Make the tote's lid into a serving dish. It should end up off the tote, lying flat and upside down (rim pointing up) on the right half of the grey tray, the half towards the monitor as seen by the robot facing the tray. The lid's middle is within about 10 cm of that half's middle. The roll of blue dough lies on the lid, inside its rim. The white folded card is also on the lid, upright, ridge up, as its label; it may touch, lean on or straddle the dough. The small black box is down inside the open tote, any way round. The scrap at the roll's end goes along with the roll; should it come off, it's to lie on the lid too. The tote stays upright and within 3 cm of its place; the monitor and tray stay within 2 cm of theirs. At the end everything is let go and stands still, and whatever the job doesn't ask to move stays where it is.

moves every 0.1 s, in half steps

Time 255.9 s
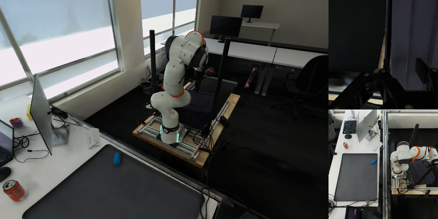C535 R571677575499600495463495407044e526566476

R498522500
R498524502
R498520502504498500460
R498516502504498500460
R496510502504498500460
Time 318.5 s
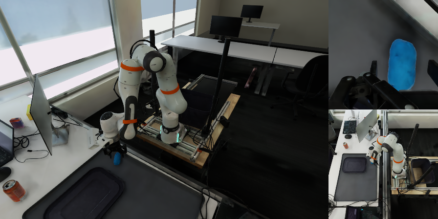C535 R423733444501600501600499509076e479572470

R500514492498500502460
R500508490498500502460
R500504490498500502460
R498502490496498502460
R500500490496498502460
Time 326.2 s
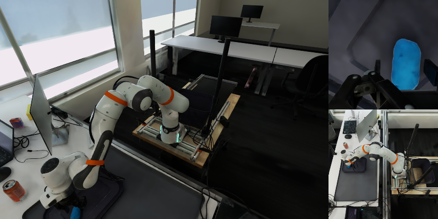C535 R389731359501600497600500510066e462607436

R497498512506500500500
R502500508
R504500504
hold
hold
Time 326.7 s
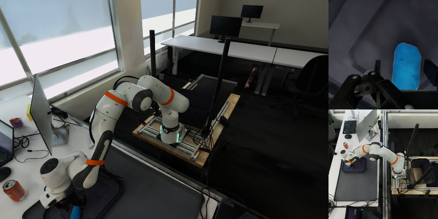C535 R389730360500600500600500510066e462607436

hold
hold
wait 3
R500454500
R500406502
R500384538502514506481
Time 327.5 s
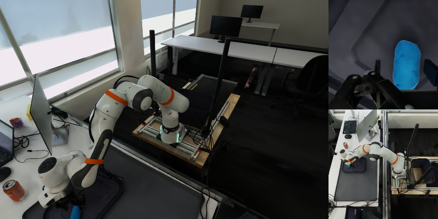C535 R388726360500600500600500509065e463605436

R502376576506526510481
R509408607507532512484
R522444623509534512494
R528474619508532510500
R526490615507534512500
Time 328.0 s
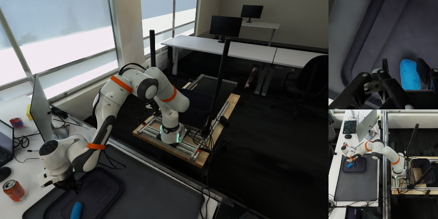C535 R385713376494600507599507490047e469593442

R525496611505534514500
R523496603503532516500
R521492601501530516500
R523492603501532516500
R523490599501530516500
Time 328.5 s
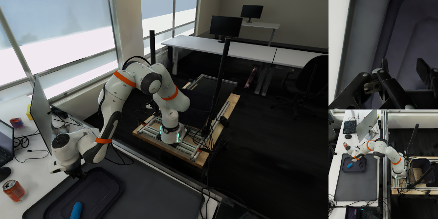C535 R384713394487598516594517470047e474587446

R523490599501530516500
R523492599501532516500
R524494593501530514500
R523494595499530514500
R523494595499530514500
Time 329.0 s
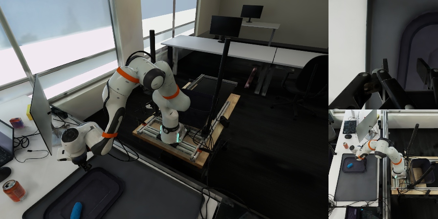C535 R384713412482595525584528453047e478582449

R524496591499530514500
R524496593499530514500
R524498591499530514500
R524498587499530514500
R524498587499530514500
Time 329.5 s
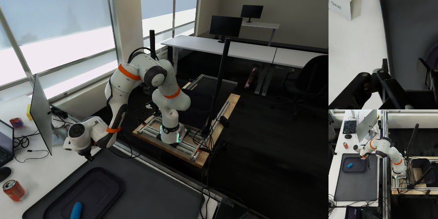C535 R383712431479592534569538439047e480580452

R524500589499530514500
R524500585497528514500
R524502585499528514500
R524504587499530514500
R524506581499528512500
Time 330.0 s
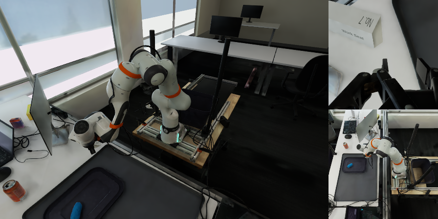C535 R383712449478587543551548429047e481578453

R518512581501528514500
R512516577503526514500
R509520570505522514500
R508522550504514510500
R498532532506508510500
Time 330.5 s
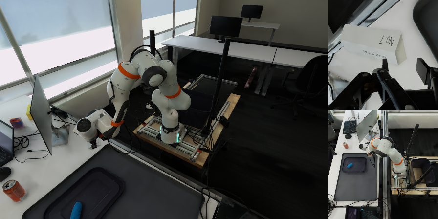C535 R382712463479583552535556425047e481579453

R491536520508504508500
R487540513510500508500
R484536509510498506500
R482532507508498506500
R484528507508498506500
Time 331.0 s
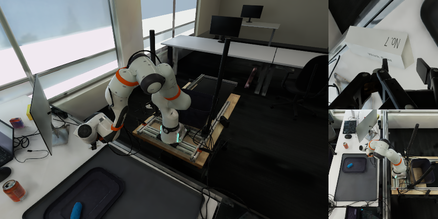C535 R380716466477579557531562428047e479583447

R486526507506498506500
R486524507506498504500
R488524505504498504500
R492522504
R496518502
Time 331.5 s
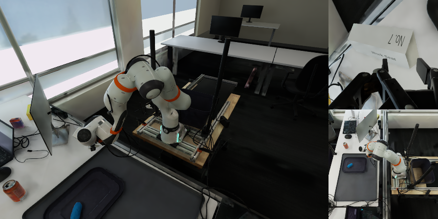C535 R377718468475575561529566431047e477587442

R500516500
R502514498
R504512498
R506514498
R506512500
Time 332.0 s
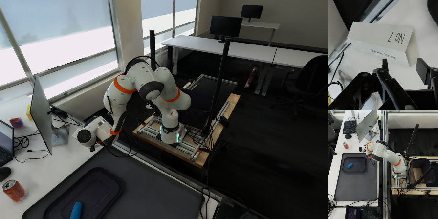C535 R377719467474575561529566431047e477588441

R508510502
R508508502
R506504502
hold
hold
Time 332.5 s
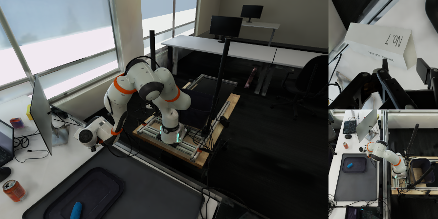C535 R378721468474576560529565430047e477589441

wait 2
R496520508500500500491
R491540518500502500491
R491540518500502500493
R489548521
R487552517
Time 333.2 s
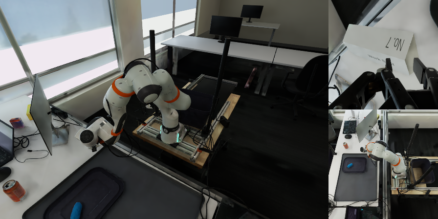C535 R377725471474576560529566430038e475591440

R490542510
R488536507
R486532505
R486522503516502505500
R486516503529502511500
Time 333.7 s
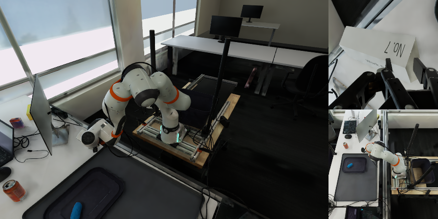C535 R376729474474574561528567431038e472595437

R486512505531502512500
R486506509531500512500
R481500515524500509500
R481494521518500505500
R485496523512502503500
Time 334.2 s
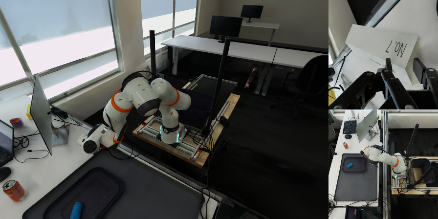C535 R375731475470566569525575439038e474602430

R487496523510502502500
R485496519508502502500
R485496515506500500500
R488498509
R490498506
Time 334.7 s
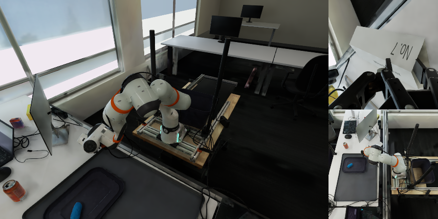C535 R374731478470564571524577440038e473603430

R490500504
R490500502
R490500502
R490500502
R492500502
R494500502
hold
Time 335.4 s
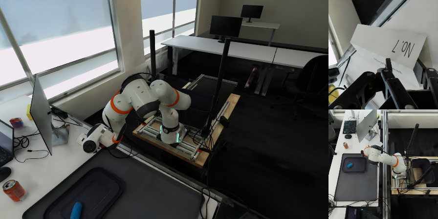C535 R373730478469564571524577441038e473604429

hold
hold
hold
R504500498
R504502498
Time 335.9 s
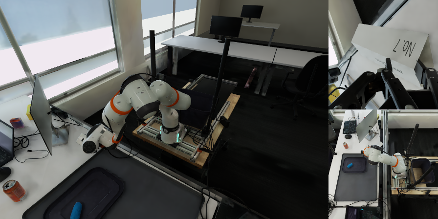C535 R372730479470563572524578442038e473604429

R504502498
hold
hold
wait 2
R502500500500502500462
R502500498500502500462
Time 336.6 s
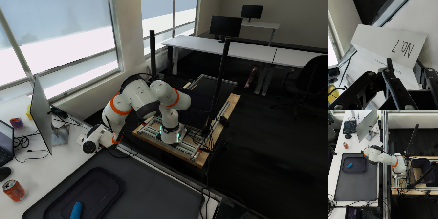C535 R373731479470563572525578442030e473604429

R500500498500502500464
R500498498498500500475
R500500498498500500482
R502500498498500500484
R502502498498500500485
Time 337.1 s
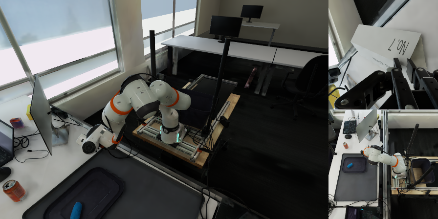C535 R373730479470563572524578442015e473604430

R502500498498500500485
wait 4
R512456491
R523412483
R540382456500496500490
R559368435502492500490
R570396417504488500490
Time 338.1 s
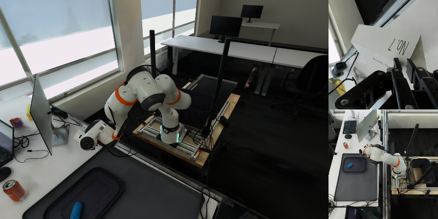C535 R375717471468564570525577441014e480595433

R572430415504486500490
R566456419506486502490
R544472450508490502490
R534478452508490506490
R531480447508488508490
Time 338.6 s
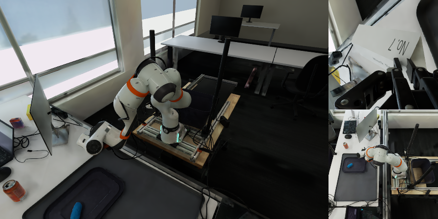C535 R385711456464565567532576444014e491587435

R533480436508486510490
R529480447508490510490
R533482444508490510490
R533482438508490508490
R536484428506488508490
